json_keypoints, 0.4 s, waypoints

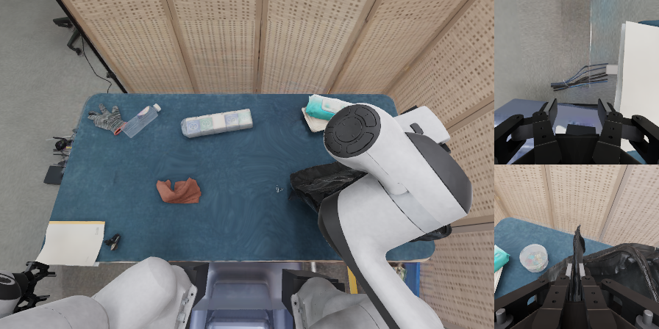R 352 -332 380, 22 -67 -71, -93 -36 5, 6. L -14 615 65, -7 0 -100, 99 8 -7, 50. Camera 134 2 851, 36 2 -93, 8 -100 0
{"right": {"points": [326.0, -251.5, 465.6, 364.2, -327.0, 379.5, 339.8, -336.3, 380.8]}, "left": {"points": [-4.9, 615.1, 184.9, 21.2, 617.5, 62.7, -48.4, 612.2, 67.8]}}

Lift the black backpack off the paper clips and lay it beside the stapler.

{"right": {"points": [346.1, -230.0, 494.0, 385.9, -301.9, 406.0, 367.4, -309.4, 406.1]}, "left": {"points": [-4.9, 615.0, 184.5, 21.5, 617.0, 62.3, -48.3, 611.7, 67.3]}}
